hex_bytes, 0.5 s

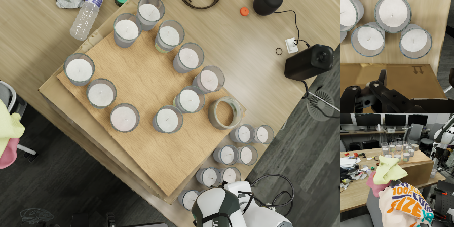R 352 932 -139, -13 99 11, -64 0 -77, 80. Camera 1114, 25 96 12, 97 -26 0

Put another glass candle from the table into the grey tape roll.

8428A0A1A7FE807807000
